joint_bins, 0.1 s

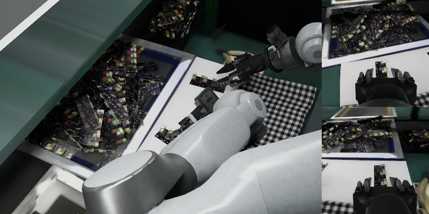R joints 82 -64 -151 120 28 -33 9, 382 -245 42, 73 11 -67, 12 -99 -2, 54. L joints -6 -59 88 -113 -106 -10 -64, 401 -3 64, 60 -21 -78, -23 -97 9, 54. Camera 149 550 889, 30 -56 -77, -88 -47 0

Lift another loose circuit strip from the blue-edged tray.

128 128 128 128 128 128 128 154 125 126 128 132 130 133 131 155
